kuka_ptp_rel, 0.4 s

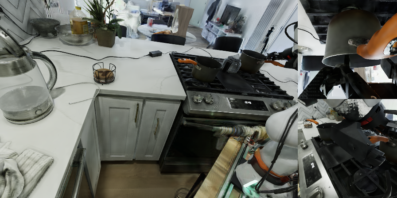R joints -52 13 -25 -108 73 146 -88, 238 -707 186, 59 -52 -62, 66 75 1, 52. Camera 201 600 472, 48 -62 -62, -70 -69 15

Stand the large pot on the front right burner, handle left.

PTP_REL {A1 -0.01, A2 1.53, A3 0.18, A4 -0.26, A5 3.19, A6 0.38, A7 -3.00}
GRIP(52.8)
